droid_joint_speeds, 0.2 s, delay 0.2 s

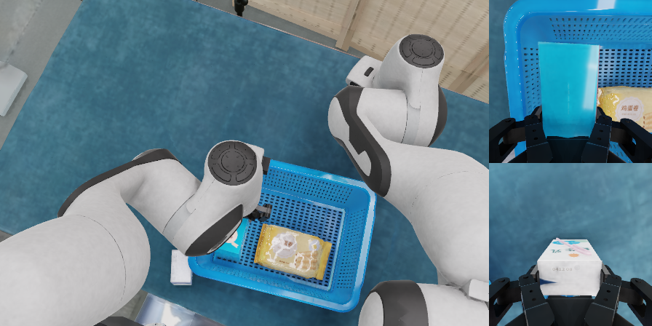R joints 3 37 10 -96 -9 134 -101, 669 -108 93, 2 0 -100, 96 -29 2, 60. L joints -10 -4 -13 -154 -2 150 -74, 376 92 120, -1 0 -100, 13 -99 0, 51. Camera 194 2 1090, 28 11 -95, 37 -93 0

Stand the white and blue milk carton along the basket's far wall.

[-0.02, -0.12, 0.03, 0.08, 0.05, -0.24, -0.03, 0.64, -0.02, -0.42, 0.02, 0.07, -0.12, -0.46, 0.09, 0.23]
